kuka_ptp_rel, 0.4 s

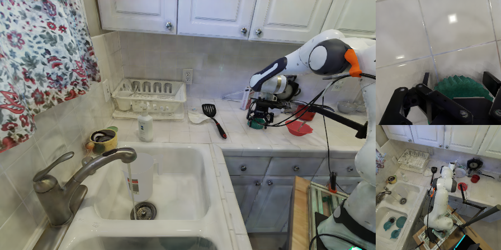R joints -51 42 -5 -89 8 118 12, 375 -512 10, -8 24 -97, 94 35 0, 88. Camera 312 532 569, 39 -76 -51, -87 -49 6

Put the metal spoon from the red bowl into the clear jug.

PTP_REL {A1 -3.30, A2 -3.69, A3 -2.21, A4 2.95, A5 1.75, A6 -7.64, A7 1.99}
